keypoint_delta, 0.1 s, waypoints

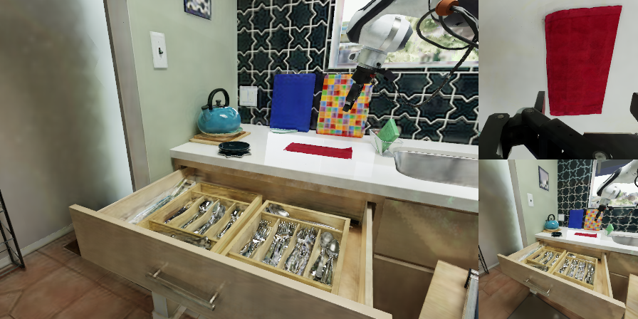R 417 139 976, -26 96 13, -51 -2 -86, 88. Camera 310, 0 33 94, 100 0 0

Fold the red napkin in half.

R499505501500497507499500497
